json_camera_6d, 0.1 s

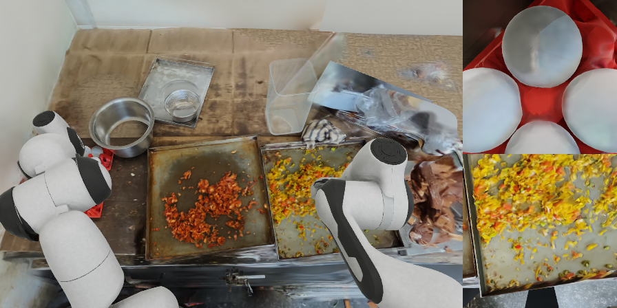R 306 125 890, 0 47 88, 100 4 -1, 78. L -574 24 1252, 1 47 88, 71 62 -34, 41. Camera 1164, -1 -48 -88
{"right": {"position": [0.306, 0.125, 0.890], "rotation": [0.040, -0.884, 0.467, 0.999, 0.037, -0.015], "gripper": 0.078}, "left": {"position": [-0.574, 0.024, 1.252], "rotation": [0.707, -0.625, 0.332, 0.708, 0.620, -0.339], "gripper": 0.041}}

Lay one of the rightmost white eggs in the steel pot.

{"right": {"position": [0.306, 0.125, 0.890], "rotation": [0.040, -0.884, 0.467, 0.999, 0.037, -0.015], "gripper": 0.078}, "left": {"position": [-0.571, 0.024, 1.241], "rotation": [0.700, -0.627, 0.340, 0.714, 0.611, -0.342], "gripper": 0.040}}
